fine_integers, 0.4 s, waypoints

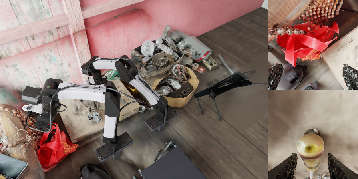R 386 34 27, -15 -9 -98, 55 -83 -1, 49. L 171 413 254, 21 26 -94, 76 -65 -1, 93. Camera -499 377 1064, 56 -38 -74, -56 -83 0
38601,3381,2727,29590,8897,-2625,4851,17110,41309,25381,-26868,-12380,-4590,9280

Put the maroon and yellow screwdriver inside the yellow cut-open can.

38139,3365,1844,29407,8989,-2708,4960,17051,41219,25279,-26826,-12478,-4535,9400
